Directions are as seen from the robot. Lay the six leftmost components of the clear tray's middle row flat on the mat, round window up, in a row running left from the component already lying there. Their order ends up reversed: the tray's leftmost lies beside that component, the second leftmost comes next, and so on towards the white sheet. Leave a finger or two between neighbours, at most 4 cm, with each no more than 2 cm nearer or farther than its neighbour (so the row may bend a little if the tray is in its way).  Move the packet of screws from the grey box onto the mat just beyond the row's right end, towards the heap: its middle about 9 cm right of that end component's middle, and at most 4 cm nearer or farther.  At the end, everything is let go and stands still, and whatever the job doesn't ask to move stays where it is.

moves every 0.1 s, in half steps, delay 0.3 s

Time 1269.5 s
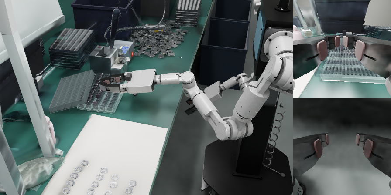C536 R576900771427567515519499598101e710772723 L445764641403520515516501599020e589769555 E500528

L528500509502500498500
L528500509
L526498509502498498500
L517500505
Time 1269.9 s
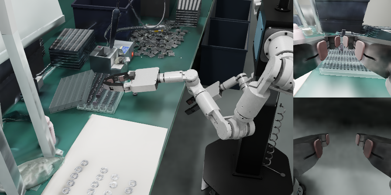C536 R576900771427567515519499598101e710772723 L449765642403521515515500599020e591770557 E500528

L518500507
L524500508502500498500
L528500509
L528500509502498498500
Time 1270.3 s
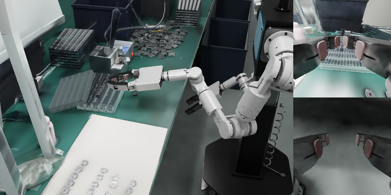C536 R576900771427567515519499598101e710772723 L454765644404522514514499599020e594771560 E500528

L528502507e522506520
L518498507502500498500
L517502505
L524500506502498498500
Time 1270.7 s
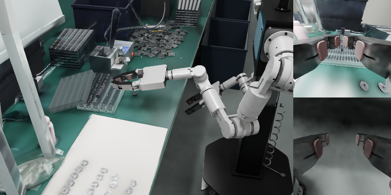C536 R576900771427567515519499598101e710772723 L460765645404524513513498599020e597772562 E500528

L528504507
L528502509502500498500
L528502509503498495500
L518500507
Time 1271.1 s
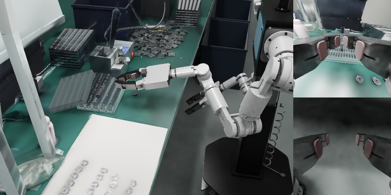C536 R576900771427567515519499598101e710772723 L465765647404525513512497599020e600773565 E500528

L513506506
L519514504
L524518506
L522518506502500498500
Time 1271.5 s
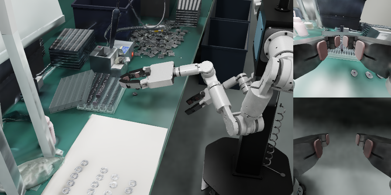C536 R576900771427567515520499598101e710772723 L470766648405527512512495599020e603774567 E500528

L522518506
L513510504
L509514502e516502507
L511522502500498498500e520504506
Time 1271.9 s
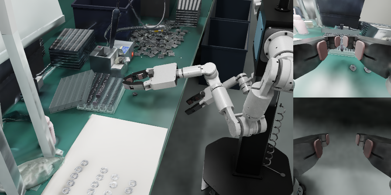C536 R576900771427567515520499598101e710772723 L474769649405528513511494599020e606775567 E500528

L513526504
L511522504
L509522502
L507518503502500500500
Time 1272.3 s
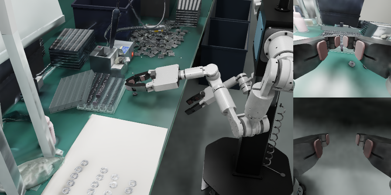C536 R576900771427567515520499598101e710772723 L476772649405528512511494599020e609776567 E500528

L506516501504500497500
L506516499e518504500
L504514499504500499500e520504500
L504516499
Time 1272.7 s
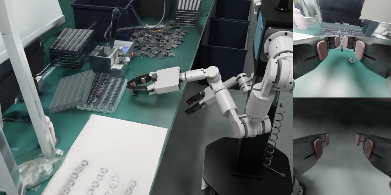C536 R576900771427567515520499598101e710772723 L478777650405529512510493599020e611776566 E500528

L504514499502500498500
L504510499504500497500
L502508500
L502508500
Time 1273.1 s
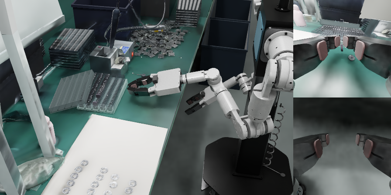C536 R576900771427567515520499598101e710772723 L479779650405529513510491599020e613777566 E500528

L502508500
L502508500502500500500
L502506500
L502506500502500500500
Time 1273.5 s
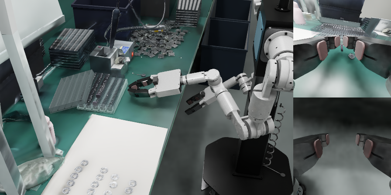C536 R576900771427567515520499598101e710772723 L479781650406530513510489599020e614777565 E500528

L502506500
L502504500e511500506
L500504500504500499500e511500506
L500506498
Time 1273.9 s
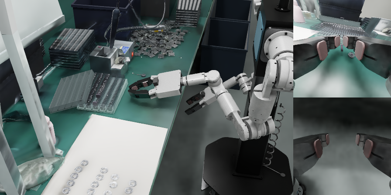C536 R576900771427567515520499598101e710772723 L479782650406530514510488599020e615778565 E500528

L500506498504500497500
L500506498506500497500
L500506498
L500504498504500499500
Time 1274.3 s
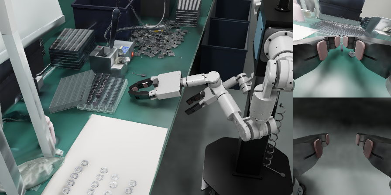C536 R576900771427567515520499598101e710772723 L479784650406531514510486598020e616778564 E500528

L502504498506500499500
L502504498
hold
hold
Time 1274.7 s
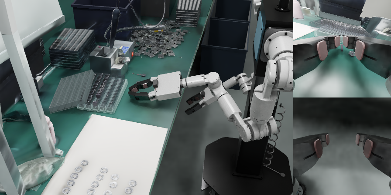C536 R576900771427567515520499598101e710772723 L479785650406531515510482598020e617778563 E500528

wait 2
L500502498508500498500
L499504496512500498500
L499506494510500498500
L499504496510500498500
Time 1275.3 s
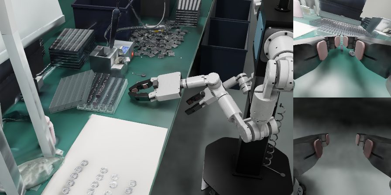C536 R576900771427567515520499598101e710772723 L480785650406531516510479597020e618779562 E500528

L499504496510500498500
L499504496510500498500
L499504496512500498500
L499504496514500497500
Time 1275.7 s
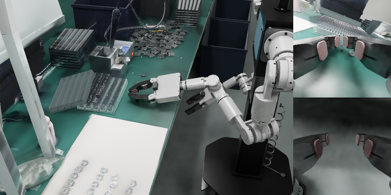C536 R576900771427567515520499598101e710772723 L479786649407531519510471595020e619780559 E500528

L499504494514500497500
L499504496512500498500
L501506494511500496500
L501504496511502496500
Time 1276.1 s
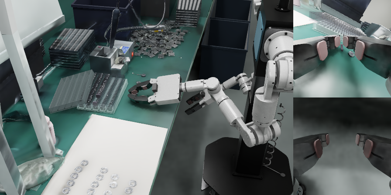C536 R576900771427567515520499598101e710772723 L479787648407531522509462592020e620780557 E500528

L499502496510502498500
L499502496
hold
hold
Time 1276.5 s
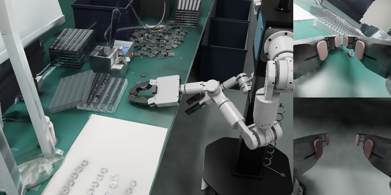C536 R576900771427567515520499598101e710772723 L479788648408531526509454588020e621781554 E500528

hold
L500500500500500500508
L500498500500500500508
L500498500500500500507
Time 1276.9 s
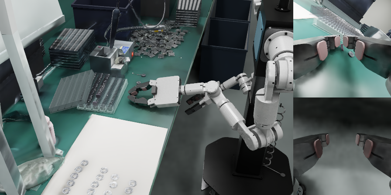C536 R576900771427567515520499598101e710772723 L479788648408531526509454588020e621781553 E500528

L500496500500500500508
L500490500
L500486500
L500480500494500501509
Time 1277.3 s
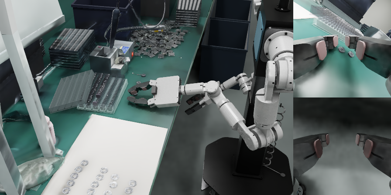C536 R576900771427567515520499598101e710772723 L479788647408531526509453588033e621781553 E500528

L500472498488500502508
L498480500494500501500
L496480501494500499519
L496476499487500498520
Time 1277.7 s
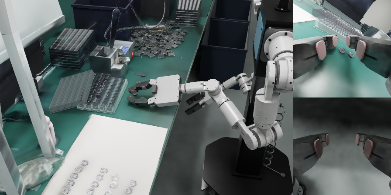C536 R576900771427567515520499598101e710772723 L479785646408532524509458590038e620781555 E500528

L496468503487502498500
L496468501487502496500e463488518
L496478501493502497500e471492508
L494476501492502500531
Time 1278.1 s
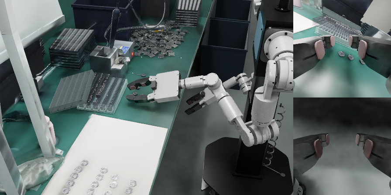C536 R576900771427567515519499598101e710772723 L478780646409536521509466594057e616779559 E500528

L493476497487500498531
L490468500487500498508
L490468502485502499500
L492476502490502500500e464484513
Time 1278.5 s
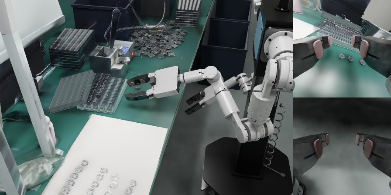C536 R576900771427567515520499598101e710772723 L477775645410539519509474596086e610777563 E500528

L492478502491500498519e460482514
L490474500489500496517
L485468499489502496500
L488470500487502496500
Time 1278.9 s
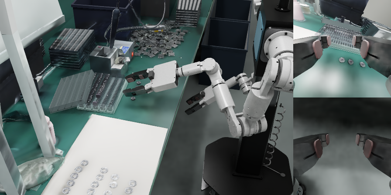C536 R576900771427567515519499598101e710772723 L476771645411542516509481598096e604773568 E500528

L490474500491500498500
L494486501e468484502
L498496502e476490492
hold
